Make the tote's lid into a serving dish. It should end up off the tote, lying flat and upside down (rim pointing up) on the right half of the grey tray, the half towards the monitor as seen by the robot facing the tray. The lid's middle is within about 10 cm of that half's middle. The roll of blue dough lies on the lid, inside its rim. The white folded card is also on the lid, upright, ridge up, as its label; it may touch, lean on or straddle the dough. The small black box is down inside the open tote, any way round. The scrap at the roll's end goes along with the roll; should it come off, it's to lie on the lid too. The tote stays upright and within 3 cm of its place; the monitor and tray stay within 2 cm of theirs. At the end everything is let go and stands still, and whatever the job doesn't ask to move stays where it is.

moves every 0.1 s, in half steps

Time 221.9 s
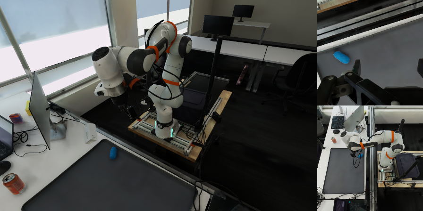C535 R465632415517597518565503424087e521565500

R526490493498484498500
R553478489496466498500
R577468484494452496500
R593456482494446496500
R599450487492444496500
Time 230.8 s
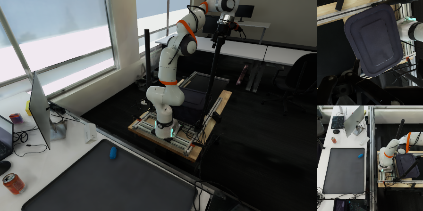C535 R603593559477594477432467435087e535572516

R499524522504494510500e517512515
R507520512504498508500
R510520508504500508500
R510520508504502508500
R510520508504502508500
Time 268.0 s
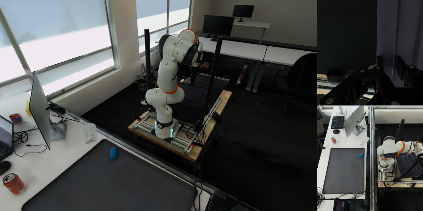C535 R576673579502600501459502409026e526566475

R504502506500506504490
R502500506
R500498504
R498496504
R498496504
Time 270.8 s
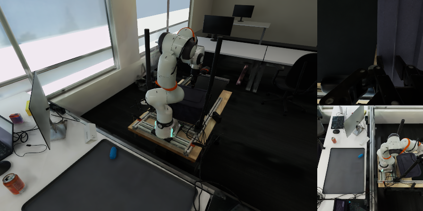C535 R577681580496600494456492410025e525565489

R506518506
R506514506
R506512506
R506510506
R506510504
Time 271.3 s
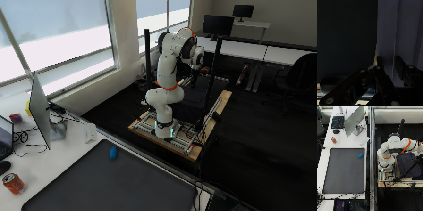C535 R577682580496600493457492410025e525565491

R506510504
R506508504
R504506504
R504506504
R504502504
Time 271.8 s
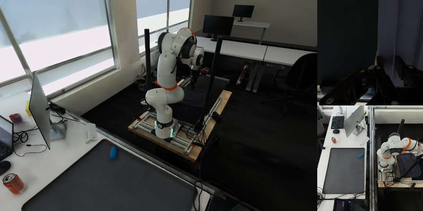C535 R577683580497600493457492410025e525565492

R504498504
hold
hold
hold
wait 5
R500498498500500500519
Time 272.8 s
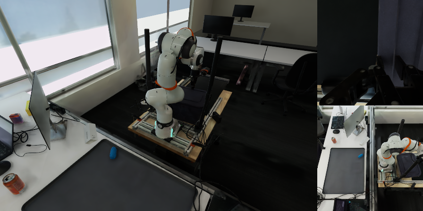C535 R578683581497600494456493410025e525565492

R500498498498500500519
R500498498498500500519
R498498494498500502512
R496500490
R495500488494500504500
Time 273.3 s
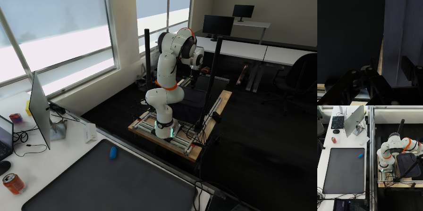C535 R578683582498600495457495410044e525565492

R495500488494500504500
R495500488494500504500
R494500490
R496498494
hold
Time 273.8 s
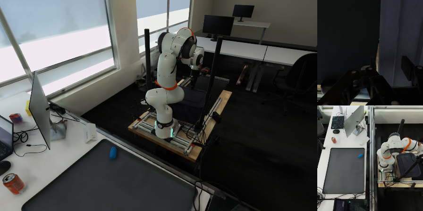C535 R578683581497600493457493410044e525565492

hold
R500476502502500498500
R500454504504500496500
R502440506494502504500
R500432508484502509500
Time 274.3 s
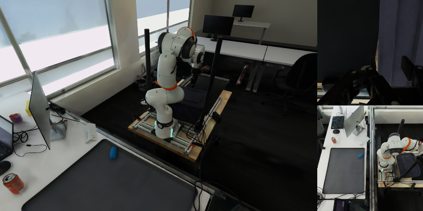C535 R578678581495600491457490410044e524565493

R503442512471504517500
R505460520463502522500
R513478527455502524500
R521490531449502524500
R529496531445500521500
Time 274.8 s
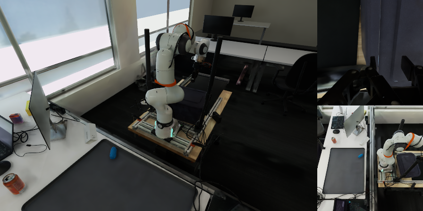C535 R575669582477593471459464416044e522569512

R533496532443500521500
R537496530445500521500
R535492530445502523500
R535498528447502523500
R535502526447502525500
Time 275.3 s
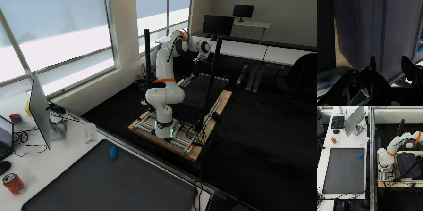C535 R577667586461573444468432434044e526587543

R533528522447502523500
R531550518447502523500
R529546515461500514500
R525550511470498509500
R522542507480498503500
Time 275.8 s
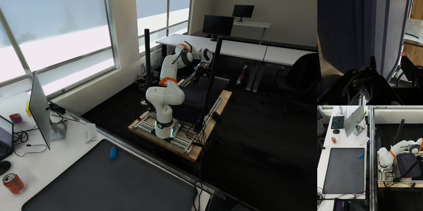C535 R579677587451549428480413454044e539613558

R516530507484498499500
R514522505488500497500
R514516505490500498500
R514512503492502496500
R514508503492502496500
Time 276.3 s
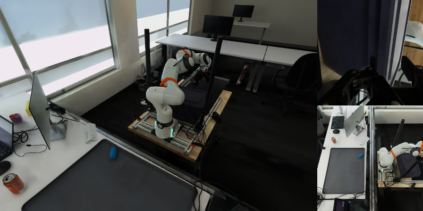C535 R579684587451542424484410460044e543623560

R512508501492504496500
R510506500494504496500
R510508500494504494500
R510504500494504494500
R510496502494504494500
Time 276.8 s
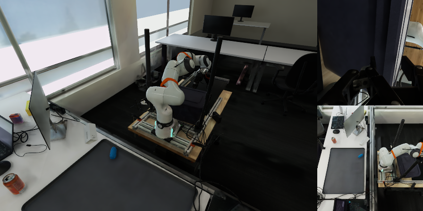C535 R579687587450539422486408463044e545628561

R510492502496504492500
R510490502496504492500
R510488502498504490500
R508488502498504490500
R508488502498504492500
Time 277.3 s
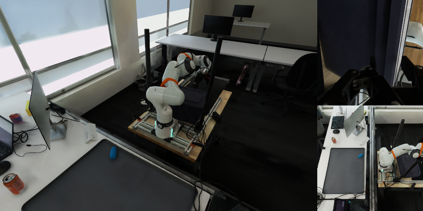C535 R580687587451539422484408463044e546629561

R504490500498502494500
R502492500
R500494498
R498494498
R498496498
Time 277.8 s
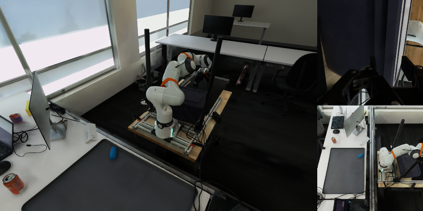C535 R580686588451540423482409464044e547629560

R500496496
R500496496
R500498496
hold
hold
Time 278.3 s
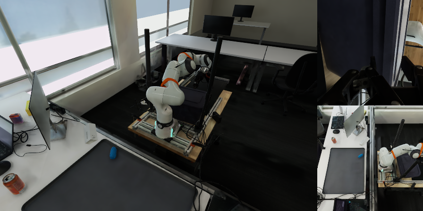C535 R581686587451540423482409464044e546629560

hold
hold
hold
hold
hold
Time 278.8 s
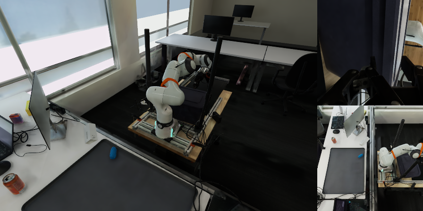C535 R580686587451540423482408465044e546629560

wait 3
R495498488494500504500
R491496474486502507500
R488496465479502511500
R486498461475502513500
R489504471482500509500
R495508482488500505500
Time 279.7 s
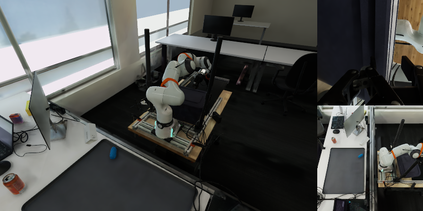C535 R578684582448529420487404474044e546629561

R498508490494498502500
R500504494
R500504496498498500460
R502504496498500500460
R504502498500500500460
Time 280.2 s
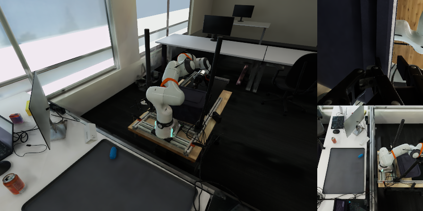C535 R577685581448527419488404476026e545629561

R504502498500500500468
R506502498500500500478
R506502498500500500478
R506502498500500500478
R504502498
R504502500
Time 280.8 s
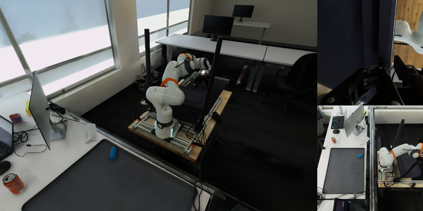C535 R577685580448527419488404476022e545629561

hold
hold
R500502504514500493490
R502502506529500485490
R502484510533500484490
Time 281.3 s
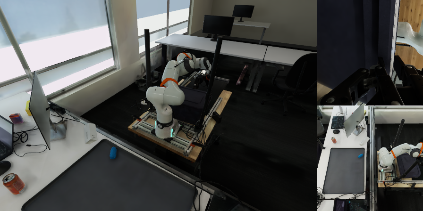C535 R579685580449531420485405473022e544627561

R495460514531500487490e447396487
R489464512524502491490e461418486
R490476510518504495490
R488496507514504499490
R486508505510504500490
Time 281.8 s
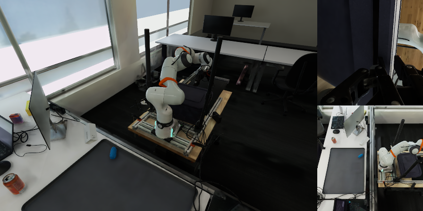C535 R580679581452540422481409464022e539617560

R486512507508504500490
R486512509508504500490
R486510509508504500490
R490508510506502498490
R492504508
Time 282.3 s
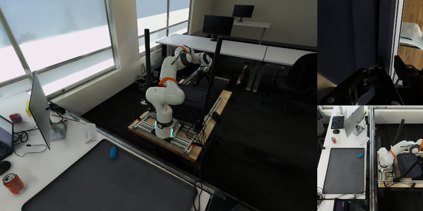C535 R579680581451542423481409462022e538616560

R494502508
R496502506
R498502506
R498502506
R498502504
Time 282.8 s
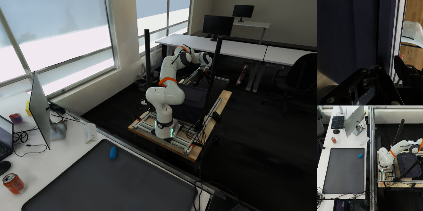C535 R578680581451543424480410461022e537614559

R498502504
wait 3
R504498500
R504498498
R504498498
R500482492492500504490
R499466486484500507490
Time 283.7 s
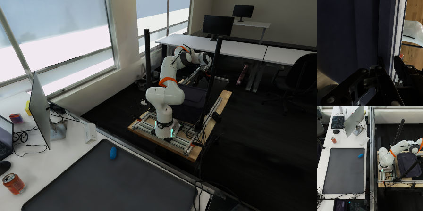C535 R578681582451543424480410461022e537615559

R495456480475500513490
R491450472467500516490
R495462470461498518490
R501476470459496516490
R507484476465496512514
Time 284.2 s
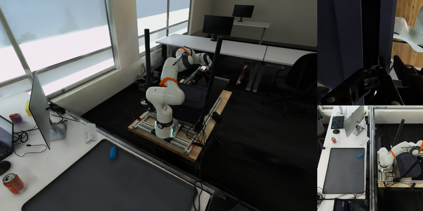C535 R575676580446530421487405473020e541620560

R509488480474496509511
R509484484480496505511
R509480486486496503500
R509480488488494503500
R509480486488496503500
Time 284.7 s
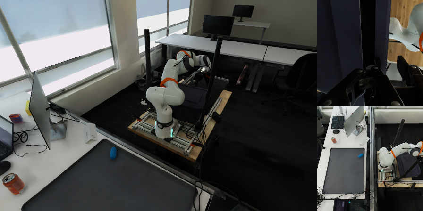C535 R575675579446524419489403479031e543625561

R507486488490496504500
R506494490494496504500
R506500492
R504500496
hold
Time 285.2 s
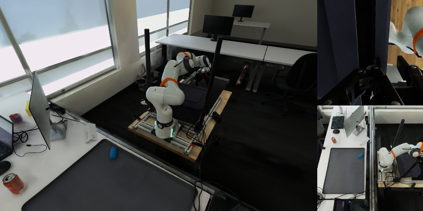C535 R576674578448520417491402483031e544627561

R494496490
R491494484
R487494477
R485494479
R483496477
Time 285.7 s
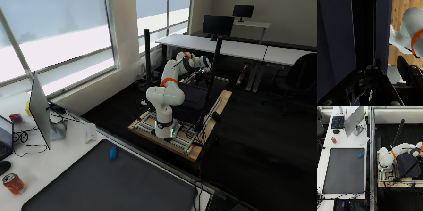C535 R576674576447518417492402484031e543626561

R481498477
R479500475
R481500479
R481502481
R483502481
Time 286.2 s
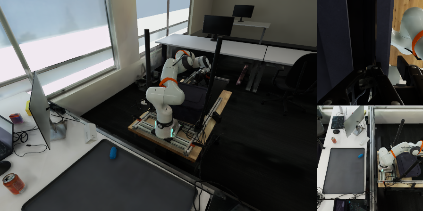C535 R575674574447518417492402485031e540622561

R485502483506500498468
R487502485506500498468
R489502487506500498471
R488502489506500496480
R488504491504500496480
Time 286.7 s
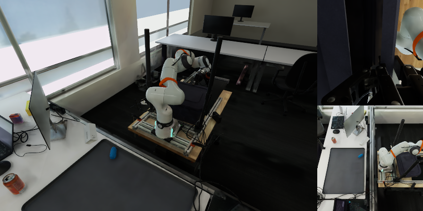C535 R574673573447518417491402484020e539620561

R488504491504500498480
R490510490
R493514488
R497516488
R498514492
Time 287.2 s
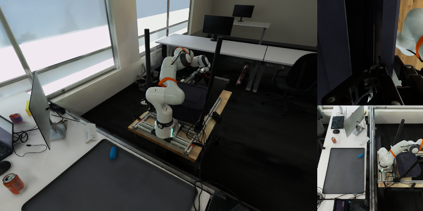C535 R573673572448521417491402481020e536617561

R500510496
R500504502
R500502504
R500500506
R500500506
R500500506
R500502506
R500502506
R500502506
R500502506
R500502504
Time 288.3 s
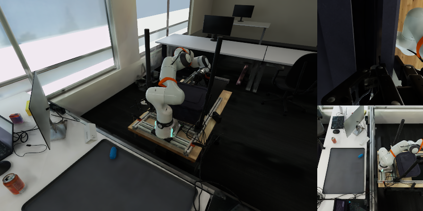C535 R573674572448520417491402482020e537617561

hold
hold
hold
hold
hold
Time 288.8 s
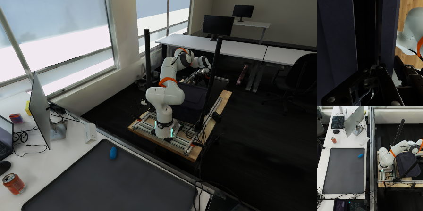C535 R573674572447520417491402482020e537617561

R498496500
R498494500
R498494500
R498496498
R498496498
R498496498
R490458490514500493490
R483422479529500485490
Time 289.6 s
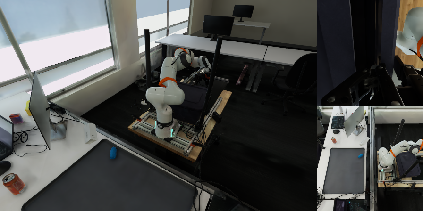C535 R573673572448522418490402481020e536615559

R474388467541500478490
R462366454551500474490
R449356439555500475490
R441360427557498475490
R440364423553496479490
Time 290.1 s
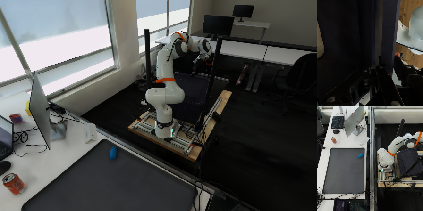C535 R569648569452551429474414456020e525587543

R441368427549494480490
R453368440543494482490
R466370452539494484490
R480372465537494484490
R489370471537494482490
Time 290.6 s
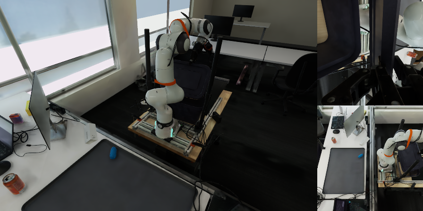C535 R561620563458572445466431436020e522568512

R501378480539494478490
R511386488543494474490
R524412501545494472490
R537438514549494472490
R555460527551496470490
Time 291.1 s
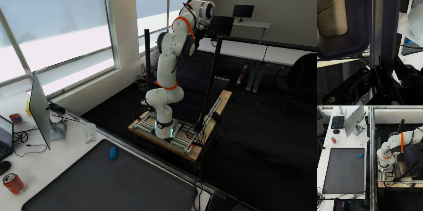C535 R563600562469589467458456420020e524565493

R564472533549498470490
R581480530541506472490
R591486524533512476490
R599490521527518479490
R607492517521522481490
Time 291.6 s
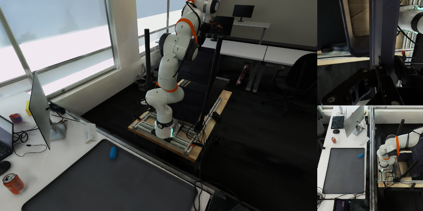C535 R575593565480597490447481417020e526565483

R615492516515524483490
R621488516513526483490
R599490517509520484490
R601488523507522486490
R601486527507524486490
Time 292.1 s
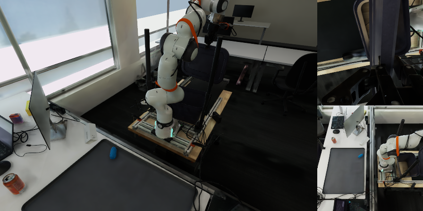C535 R590591564484599499434489426020e527565486

R611484527507526486490
R599486525505522486490
R595486521505518486490
R587486520505512484490
R583488516503510484490
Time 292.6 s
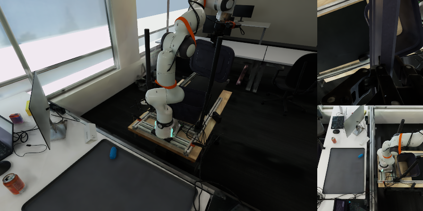C535 R601588566486599505423492437020e527566496

R577490514503508484490
R572492511503506486490
R564494509503502486490
R560494507501502488490
R556494507501500488490
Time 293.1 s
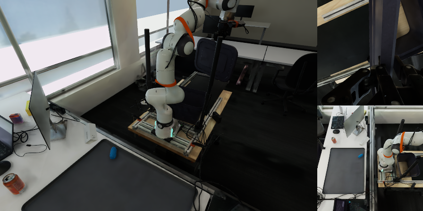C535 R608587567489599508418495442020e528567503

R554494505501500488490
R550494502501500488490
R542494500500498490490
R536496500500496490490
R532496498498496490490
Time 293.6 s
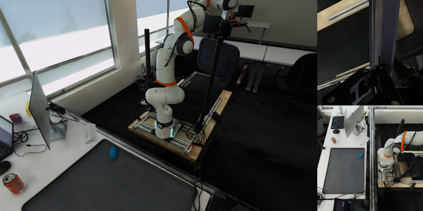C535 R611586568491599509417497445020e529568506

R528498497498496492490
R526498497498494492490
R526498497498494492490
R522498497498496492490
R518498501500496494490
